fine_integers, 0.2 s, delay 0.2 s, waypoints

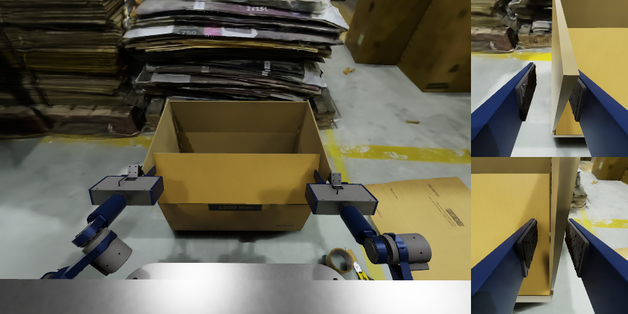R 545 -276 350, 91 -1 -42, -1 -100 0, 30. L 550 277 362, 87 0 -50, -1 -100 0, 30. Base. Camera 117 1 924, 66 0 -75, 0 -100 0
54473,-27555,35000,26407,-118,16871,2977,55018,27730,36158,27140,-80,15769,2983,0,0,0

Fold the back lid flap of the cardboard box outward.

49409,-27669,35623,26300,-163,16983,3002,52779,27303,45184,29112,-92,11789,2380,1,3,35
